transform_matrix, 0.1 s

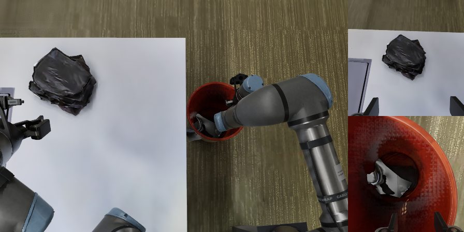R 602 -291 -418, -1 7 -100, 9 -99 -7, 49. L 378 366 435, 51 1 -86, -2 -100 -2, 88. Camera 150 40 1248, 25 -2 -97, -8 -100 0
right matrix: 0.996 0.090 -0.007 0.602 0.090 -0.994 0.065 -0.291 -0.001 -0.065 -0.998 -0.418; gripper: 0.049
left matrix: 0.861 -0.016 0.509 0.378 -0.025 -1.000 0.011 0.366 0.508 -0.022 -0.861 0.435; gripper: 0.088

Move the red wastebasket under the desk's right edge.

right matrix: 0.996 0.089 -0.015 0.612 0.090 -0.984 0.153 -0.354 -0.001 -0.154 -0.988 -0.410; gripper: 0.048
